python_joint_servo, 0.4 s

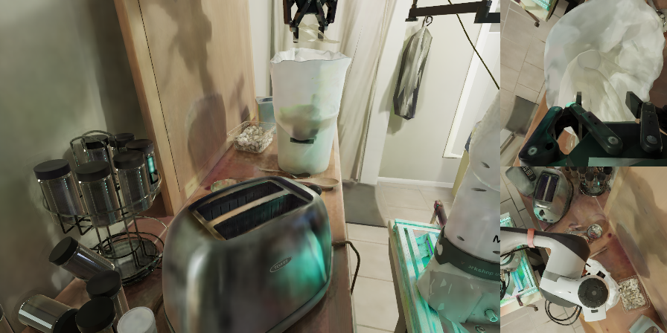R joints -27 -9 -14 -100 -3 92 19, 370 -348 371, 0 0 -100, 86 51 0, 67. Camera 266 517 406, 28 -86 -43, -96 -29 -3
arm.servo_j([-0.469, -0.152, -0.252, -1.753, -0.052, 1.598, 0.328])
arm.gripper.move(0.067)

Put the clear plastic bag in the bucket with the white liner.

arm.servo_j([-0.471, -0.162, -0.252, -1.837, -0.053, 1.674, 0.332])
arm.gripper.move(0.027)
